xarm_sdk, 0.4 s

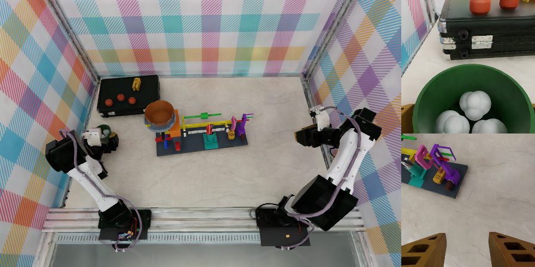R 256 -355 233, 55 48 -68, 48 -85 -21, 36. L 372 459 32, 97 0 -26, 1 -100 0, 90. Camera -163 1 960, 50 1 -87, -1 -100 -1
right.set_servo_cartesian([255.5, -354.7, 233.4, -162.7, -44.5, 17.0])
right.set_gripper_position(327)
left.set_servo_cartesian([371.5, 459.0, 32.1, 179.5, -74.9, 0.8])
left.set_gripper_position(826)

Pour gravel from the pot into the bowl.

right.set_servo_cartesian([256.3, -354.4, 240.4, -158.0, -46.2, 15.6])
right.set_gripper_position(326)
left.set_servo_cartesian([372.1, 458.6, 32.8, 180.2, -75.1, 0.1])
left.set_gripper_position(828)
